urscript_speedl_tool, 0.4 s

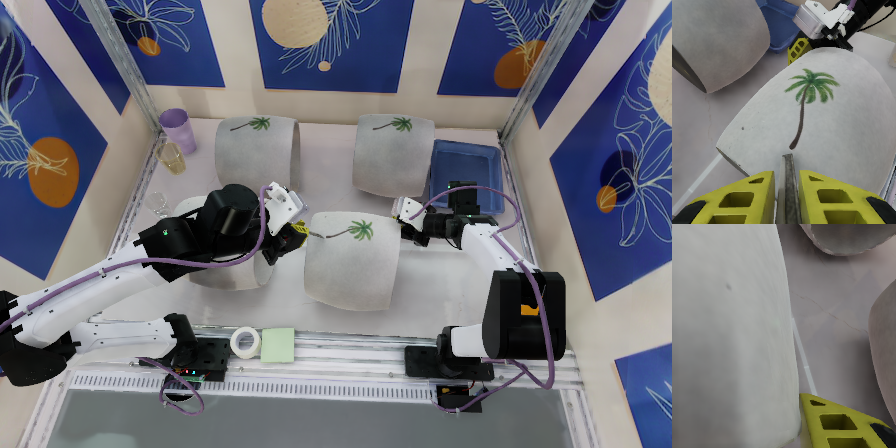R 152 792 479, -73 56 39, 28 -28 92, 11. L -60 631 369, 72 54 45, 53 0 -85, 10. Camera 930, 1 86 51, 100 -1 0

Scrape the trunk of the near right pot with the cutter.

speedl(in_tool([0.000, 0.000, 0.000, 0.00, 0.00, 0.00]), a=5) # right
rq_move(255) # right
speedl(in_tool([0.081, 0.033, 0.024, -0.11, 0.10, 0.06]), a=5) # left
rq_move(255) # left
